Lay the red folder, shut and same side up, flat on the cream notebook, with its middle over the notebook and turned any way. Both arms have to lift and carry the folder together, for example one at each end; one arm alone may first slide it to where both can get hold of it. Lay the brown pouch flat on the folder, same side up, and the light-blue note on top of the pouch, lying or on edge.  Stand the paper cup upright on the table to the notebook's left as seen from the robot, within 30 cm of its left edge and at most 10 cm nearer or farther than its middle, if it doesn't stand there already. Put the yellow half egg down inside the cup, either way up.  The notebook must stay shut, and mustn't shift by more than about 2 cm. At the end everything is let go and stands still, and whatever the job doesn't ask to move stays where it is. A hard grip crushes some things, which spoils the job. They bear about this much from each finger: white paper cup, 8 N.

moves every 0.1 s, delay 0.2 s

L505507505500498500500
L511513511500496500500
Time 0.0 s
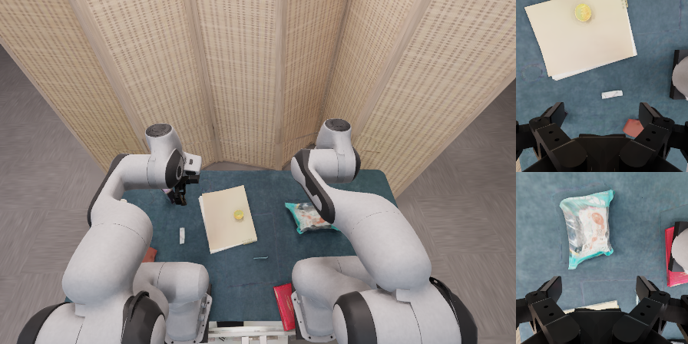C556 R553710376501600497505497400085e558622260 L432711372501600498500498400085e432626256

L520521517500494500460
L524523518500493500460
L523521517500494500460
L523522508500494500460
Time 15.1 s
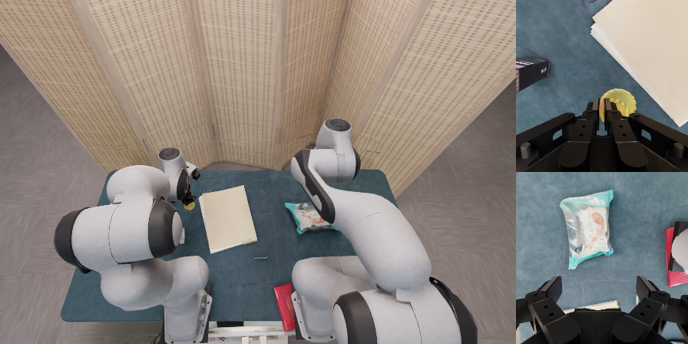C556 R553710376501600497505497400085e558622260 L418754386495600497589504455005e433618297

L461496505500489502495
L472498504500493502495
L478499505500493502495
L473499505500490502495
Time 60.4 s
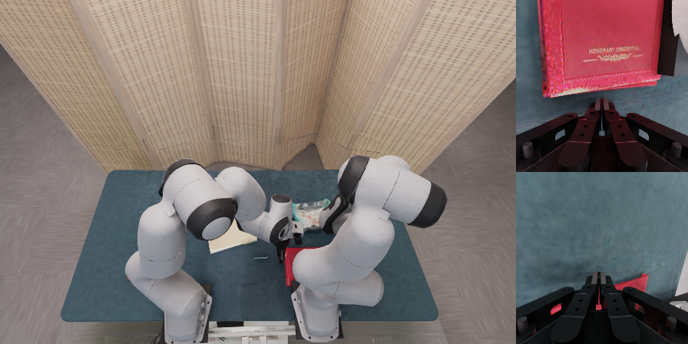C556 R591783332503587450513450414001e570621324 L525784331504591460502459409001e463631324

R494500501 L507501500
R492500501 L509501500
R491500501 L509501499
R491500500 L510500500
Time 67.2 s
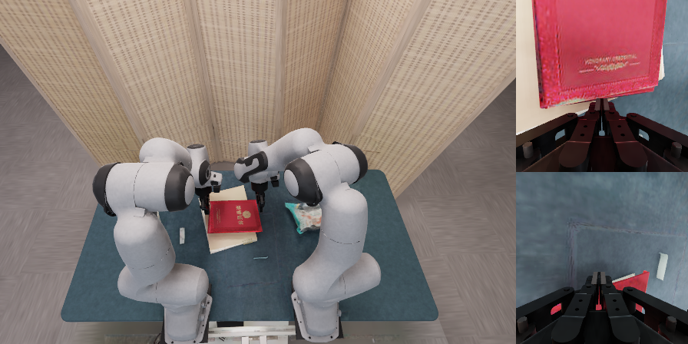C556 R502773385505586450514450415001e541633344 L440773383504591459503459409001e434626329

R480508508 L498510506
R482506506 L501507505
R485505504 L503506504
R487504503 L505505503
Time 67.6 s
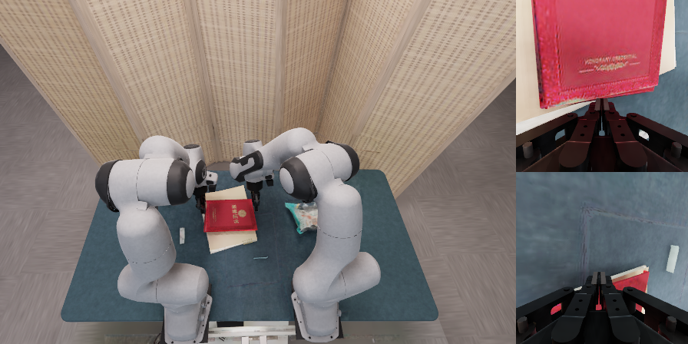C556 R497777388505586449514449415001e539637348 L435776386504591459503459409001e433628333

R486505504 L504507502
R486506504 L504507502
R486505504 L504506502
R486505504 L505506503
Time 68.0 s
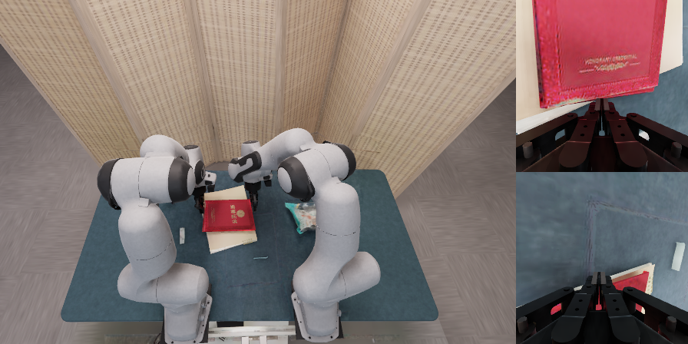C556 R495779389505586449514449415001e537639350 L433779387504591459503459409001e433630335

R488502503 L506504502
R489500502 L508501501
R490498502 L509500500
R490498501 L509500500
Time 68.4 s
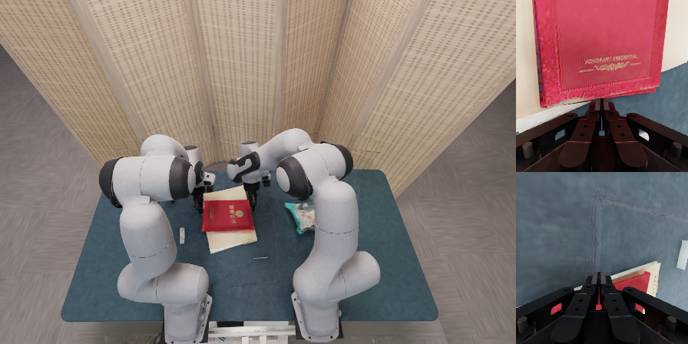C556 R494781390506586449514449415001e537640352 L432780387504591459503459409001e433631337

R490498501 L509500500
R490498501 L509500500
R490498501 L509500500
R490498501 L509500499
R490498501 L509500499
R497497501 L502500500
R504496501 L495501500
R509495500 L491499500
R514496499 L487498500
R513490499 L488490500
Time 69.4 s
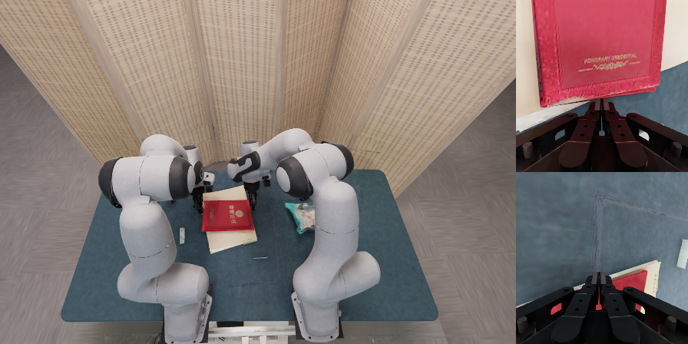C556 R494780390504586450514450415001e537640351 L431780388504591460503459409001e432631337

R510484500 L490483500
R509470499 L492469500
R508461499 L492462499
R505474499 L495475499
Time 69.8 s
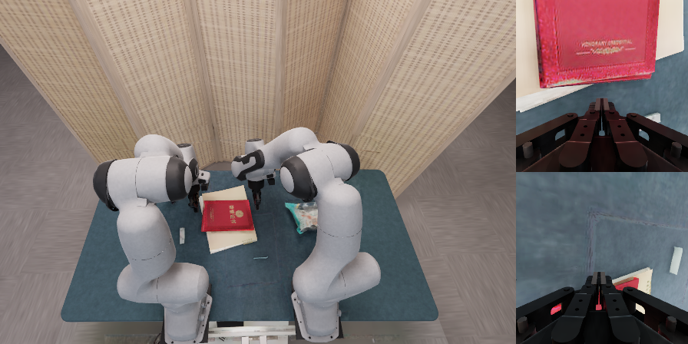C556 R499775390504587450514450415001e539636348 L427776388505591460503459409001e431629334

R501491499 L498492499
R499506498 L500506498
R500504500 L500504500
R501498501
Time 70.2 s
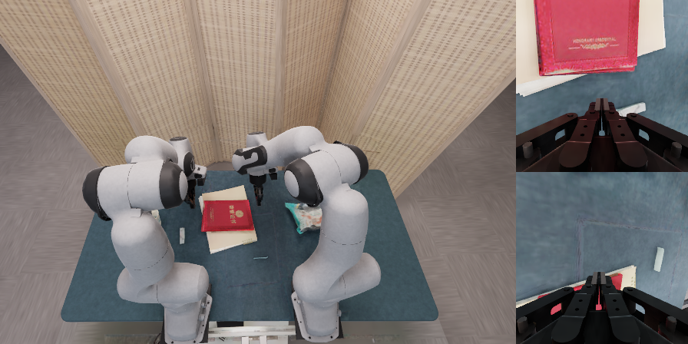C556 R501767390504586450514450415001e541631343 L425767387505591459503459409001e430626328

R501498501
R501499499
hold
hold
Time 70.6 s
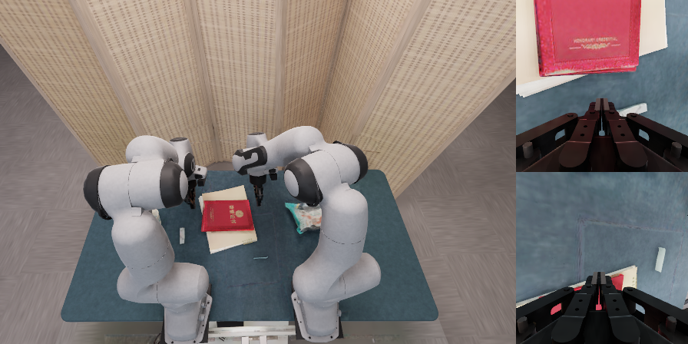C556 R501767390504586450514450415001e541632343 L425768388505591459503459409001e430626328

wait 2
R505491499502500500499 L496491494500495502499
R511482499504500500499 L491482489500492504499
R520474497507500499540 L482478482500490506540
R524473495507501499540 L478482479500489507540
R525477495507501500537 L477488479499490507540
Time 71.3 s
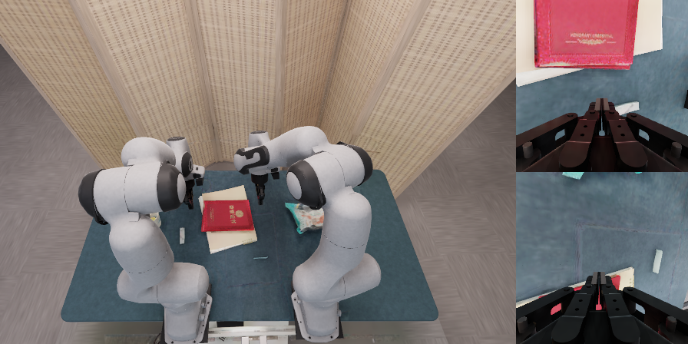C556 R503762390504588453514453413003e543628338 L423763385504591460512459409002e429624324

R527479496507501500529 L474490485500490507540
R528480496507501500521 L470491491500489507540
R529481494507501500512 L467494493500489507540
R530483494507501500500 L467497490500490507540
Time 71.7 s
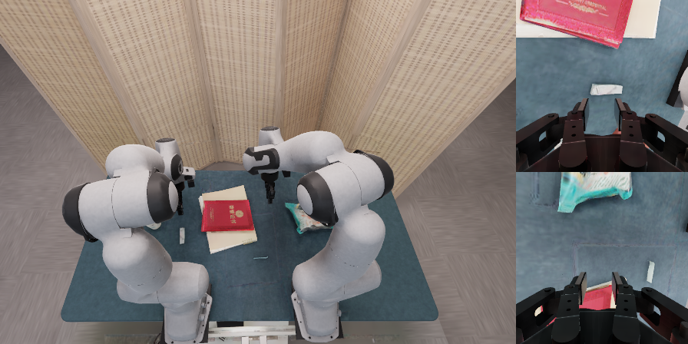C556 R514752389503592462512462408035e547620324 L413758377502591459530461413035e428621315

R532485494508501500500 L469498490500490507537
R533486494507501499500 L469498489500490507528
R533487495507501500500 L468500488500490507519
R534488495507501500500 L469501487501490507510
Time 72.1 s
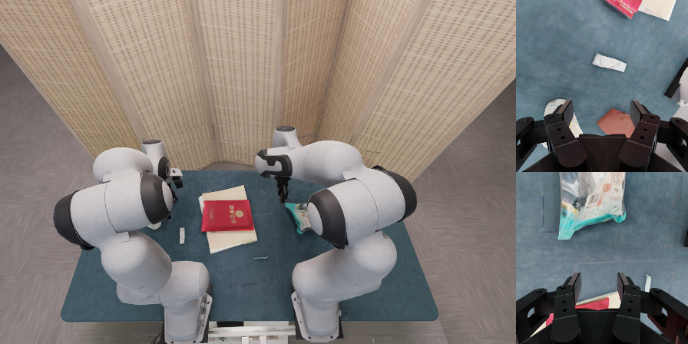C556 R526745387502596472511472405042e551616310 L399756373499591459547464419070e425620312

R534490495508501500500 L470502485501490507500
R535492493507501500500 L475503480501489507500
R534493494507501500500 L480503475501489507500
R535495495507502500500 L483504473502490507500
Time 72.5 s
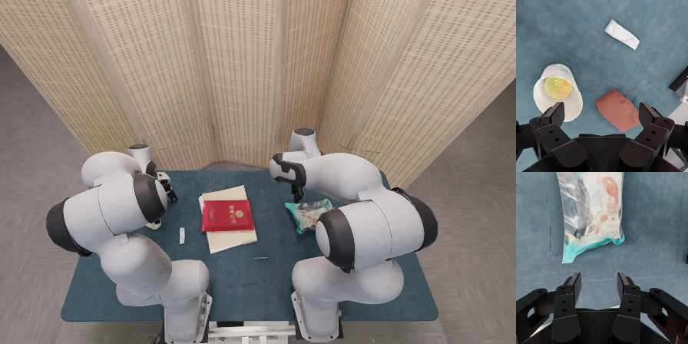C556 R540740385501598482509482402042e554615297 L387756367496591458562469428085e423620309

R535499496507501500500 L484504470502490508500
R535503496507501500500 L486506469501489508500
R535505498507501500500 L489506469501490507500
R524509497506501500500 L490507469502490507500
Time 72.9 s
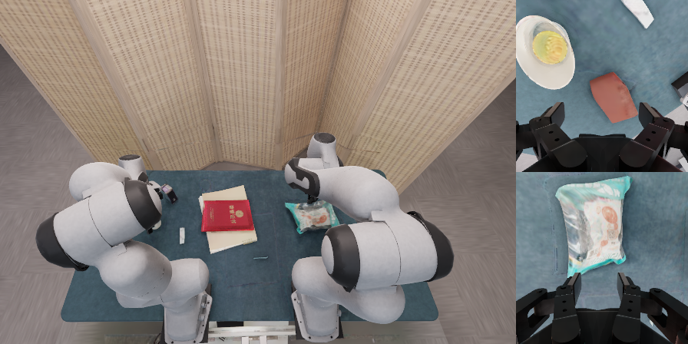C556 R554738384500600491507491401042e555615287 L380758355493591458576477439085e422619303

R513511496504500500500 L492508467502490507500
R507513496503500500500 L494509468502490507500
R505507498 L497512472502491506500
R503502500 L498513477502492506500
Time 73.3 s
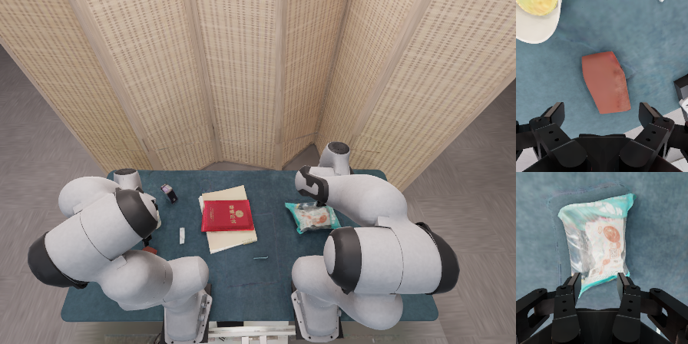C556 R563742383500600499505499400042e556615284 L377761341491590458586486451085e423618296

L500513479501493505500
L500510484501494504500
L499506490501496503500
L499507493501497503500
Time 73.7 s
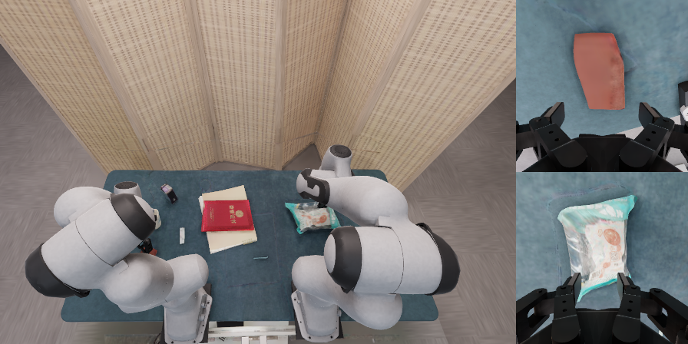C556 R564743382500600500505500400042e556615284 L376765331489590458592493461085e423618293

L500508495501497502500
L500509495501497502500
L500509496501497502500
L500508497
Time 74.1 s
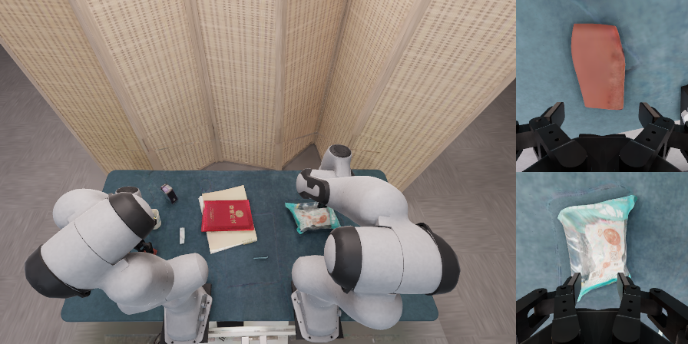C556 R564743382500600500505500400042e556615284 L376768328488590458594497466085e422618293

L500508497501498501500
L500507497501497501500
L500505497
L500502499
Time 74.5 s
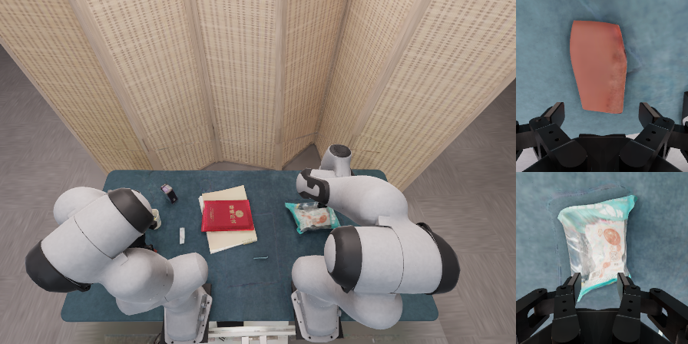C556 R564743382500600500505500400042e556615284 L377771327487590458595499469085e421618296

hold
hold
L499510501502499500500
L499519501503498499500
L499525500503498499500
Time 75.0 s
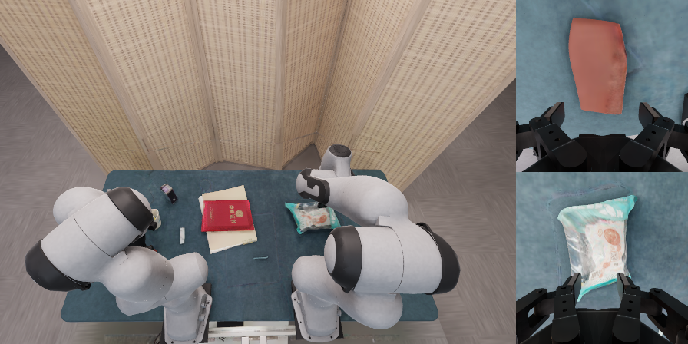C556 R564743382500600500505500400042e556615284 L377771327487590459595500470085e420618297

L499522501503498499500
L498512502
L499510500
L499509500
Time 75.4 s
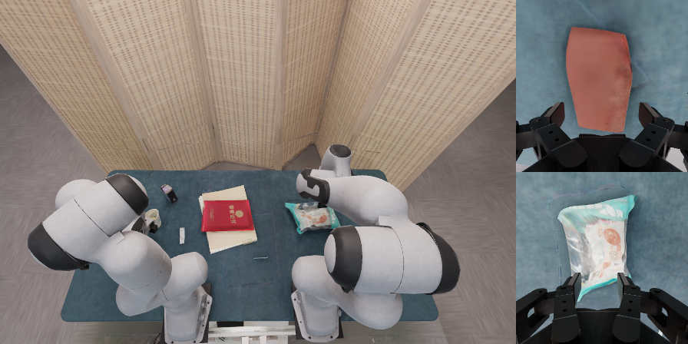C556 R564743382500600500505500400042e556615284 L376780327489592462596500473085e415620306

L500511501
L499508501
L499506501
L499506501
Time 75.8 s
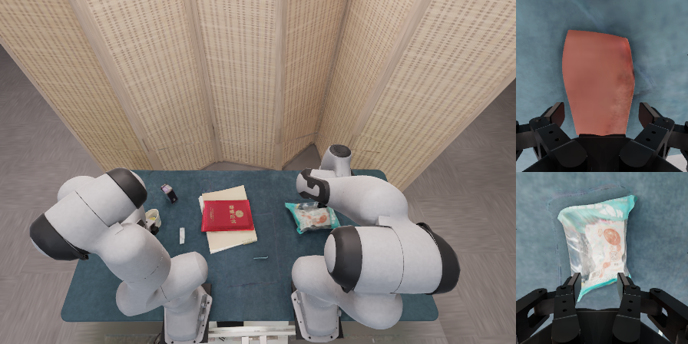C556 R564743382500600500505500400042e556615284 L376783327490592462596500473085e413622311

L500508500
L499509500
L499505501
L499502501
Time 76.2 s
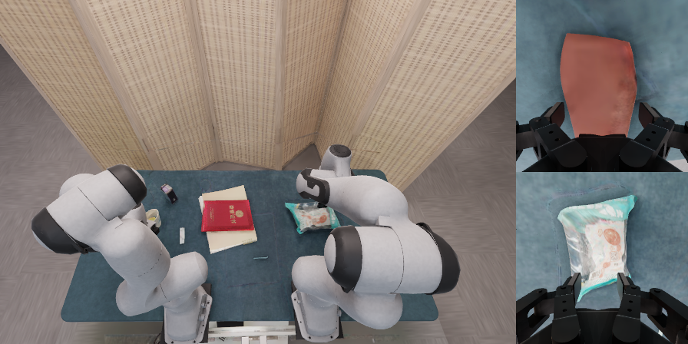C556 R564743382500600500505500400042e556615284 L376786327490592462596500473085e411623315

hold
hold
hold
L501500500500500500460
L501500500500500500460
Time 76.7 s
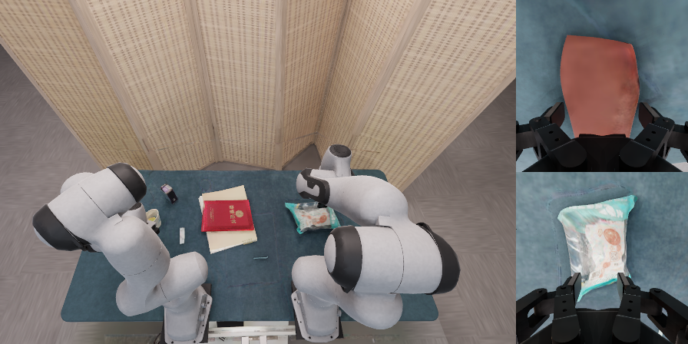C556 R564743382500600500505500400042e556615284 L376787327490592462596500473085e411624316

L500500500500500500460
L500500499500499500460
L500501499500499500460
L500501499500500500460
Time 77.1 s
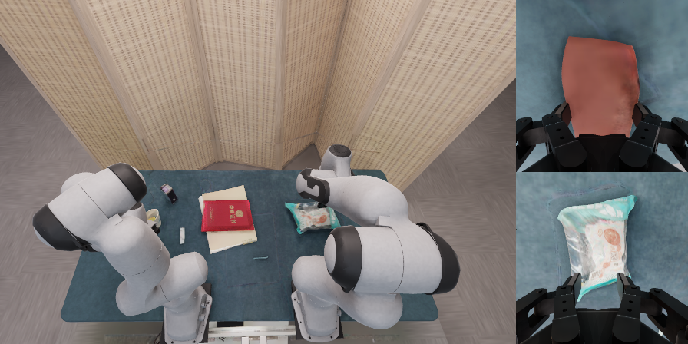C556 R564743382500600500505500400042e556615284 L376786327489592462596500473068e411624316

L501501500500500500460
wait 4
L500497500
L500494500
L500486500
L499479500
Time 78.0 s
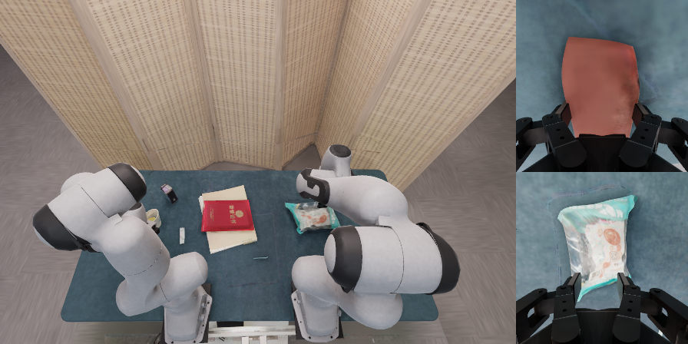C556 R564743382500600500505500400042e556615284 L376786327490592462596500474068e411623315

L499473500
L500471500
L500481500
L500492500
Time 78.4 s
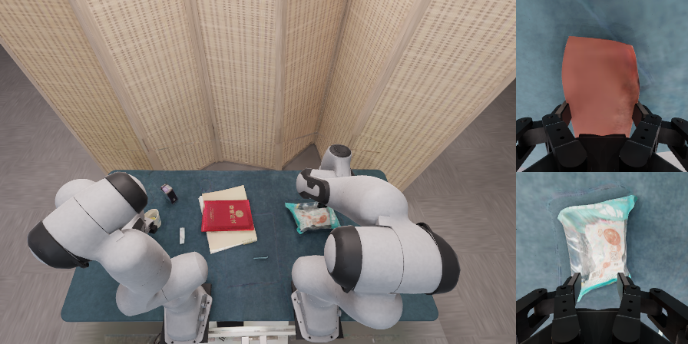C556 R564743382500600500505500400042e556615284 L376779327490592463596500474068e415620306

hold
hold
L499498502
L499498501
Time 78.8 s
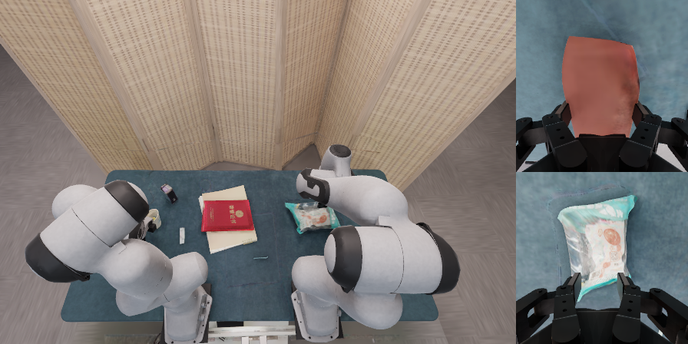C556 R564743382500600500505500400042e556615284 L377776326490592462596500474068e418619300

hold
hold
hold
hold
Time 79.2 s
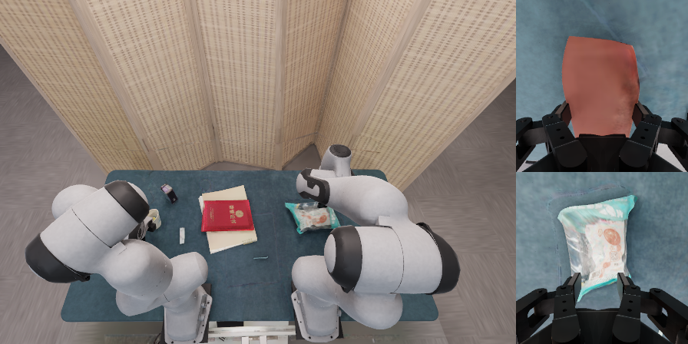C556 R564743382500600500505500400042e556615284 L376775327490592462596500474068e418619300

hold
L500488505500503499490
L499476510501507499490
L500462525502511499490
L502459535502513498490
L506470538501511498490
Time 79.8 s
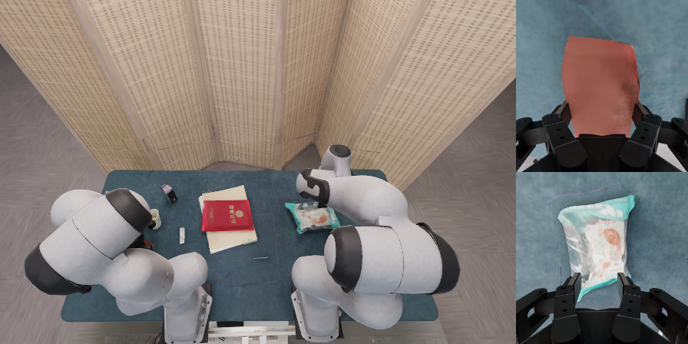C556 R564743382500600500505500400042e556615284 L376769330488593464594500467068e421618294

L507480534501509499490
L508488530501508499490
L506491521500506499490
L507490523500506500490
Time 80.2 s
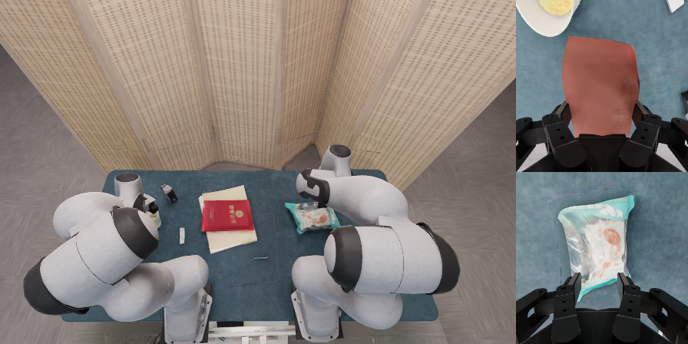C556 R564743382500600500505500400042e556615284 L378757344484594469588499452068e426618286

L511492526500507499490
L515491534501509499490
L510494524500506500490
L511496521500505500490
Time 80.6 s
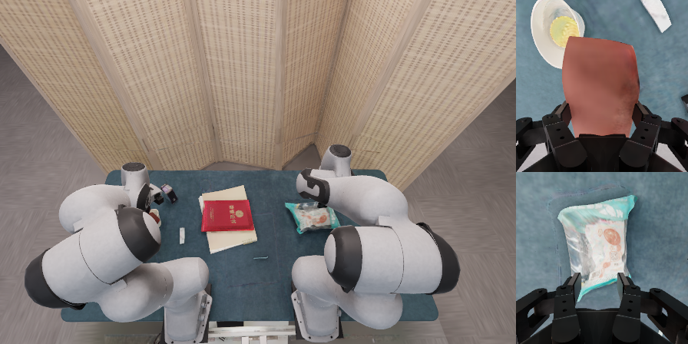C556 R564743382500600500505500400042e556615284 L381753355482594472582499443068e426618287

L516496523500507499490
L522494532501509500490
L515496522500506500490
L518497513500505500490
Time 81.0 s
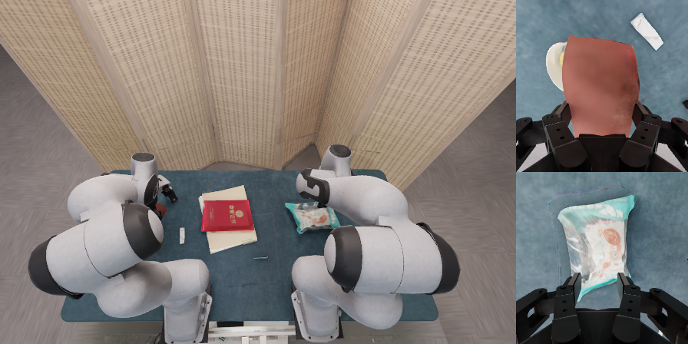C556 R564743382500600500505500400042e556615284 L387750365480595475576499435068e426617290

L525497512500507500490
L535496517501509500490
L524497511500506500490
L520498507500505500490
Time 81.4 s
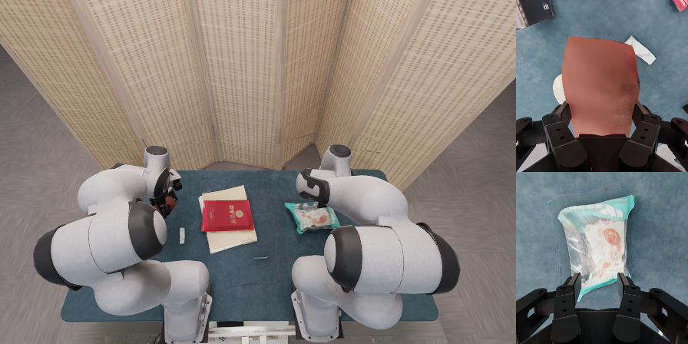C556 R564743382500600500505500400042e556615284 L397749372477595478568500427068e427617292

L525498507500507500490
L538498510501509500490
L526498507500506500490
L522499504500506501490
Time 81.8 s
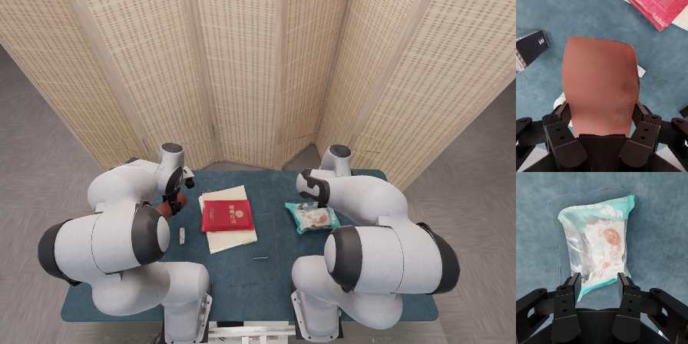C556 R564743382500600500505500400042e556615284 L408748377475595481560500420068e429617293

L527500504500507501490
L539501505501509501490
L527501503500505500490
L522503502500505500490
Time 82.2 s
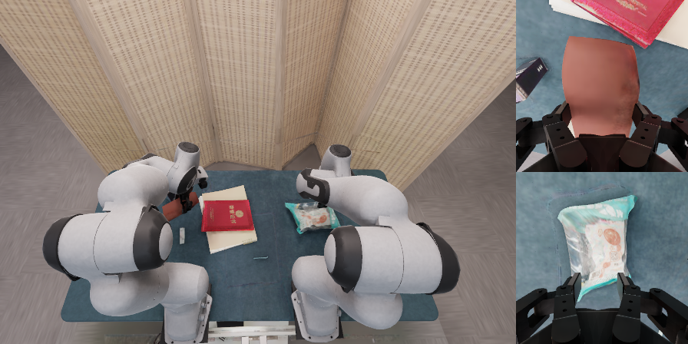C556 R564743382500600500505500400042e556615284 L420747379472595484551501414068e430617293

L527504502500507501490
L539505501500509501490
L528504500500506501490
L522506500500505500490
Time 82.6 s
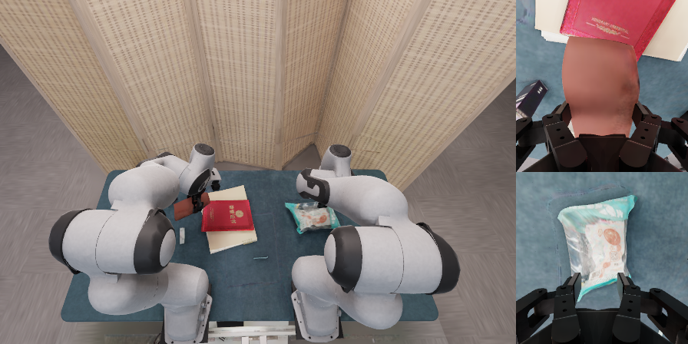C556 R564743382500600500505500400042e556615284 L431748379470594487542501409068e432617294

L526509498500507501490
L537513496500509501490
L526510497500506501490
L519513503500506501490
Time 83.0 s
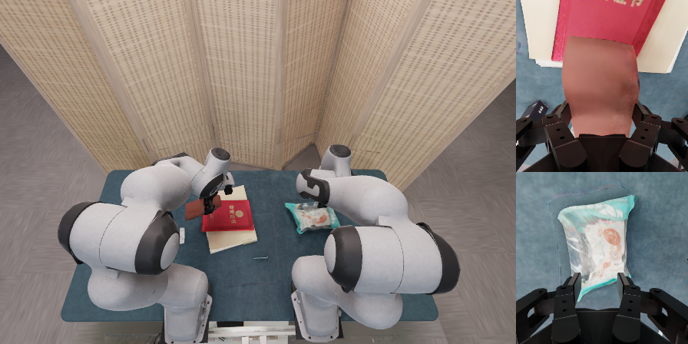C556 R564743382500600500505500400042e556615284 L443750379468594490533501406068e434617296

L521518506500508501490
L532525504500509502490
L521517503500505501490
L514516509500505501490
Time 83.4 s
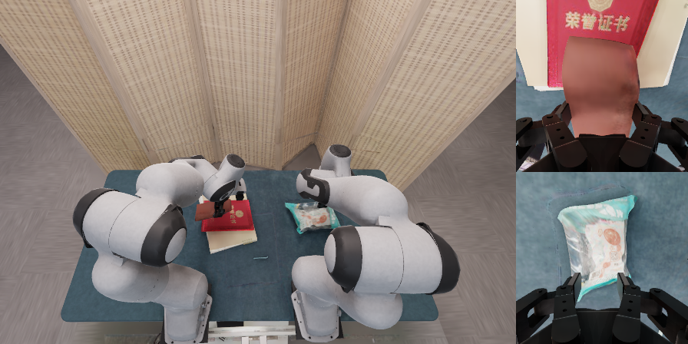C556 R564743382500600500505500400042e556615284 L453756379465594493522501403068e437618302

L512522513500508501490
L519531514499509502490
L516525510499505502490
L508517508500504501490
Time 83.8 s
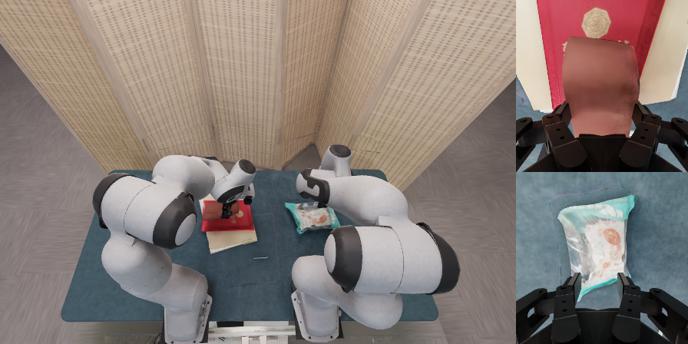C556 R564743382500600500505500400042e556615284 L460765382463593496512500401068e441621312

L502515505501504501490
L502519502500504501490
L503517503500503500490
L503510504
